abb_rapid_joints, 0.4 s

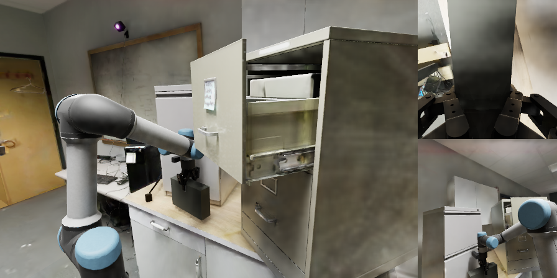R joints -187 -81 109 -118 -90 -85, 525 74 162, 1 0 -100, 98 -19 1, 54. Camera -263 -572 650, 82 53 -23, 54 -84 -4
MoveAbsJ [-186.6,-80.9,109.3,-118.5,-90.1,-85.4], vmax, fine, tool0;
g_MoveTo 53.9;

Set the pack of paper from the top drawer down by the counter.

MoveAbsJ [-186.7,-79.7,110.4,-120.5,-90.1,-85.5], vmax, fine, tool0;
g_MoveTo 12.4;
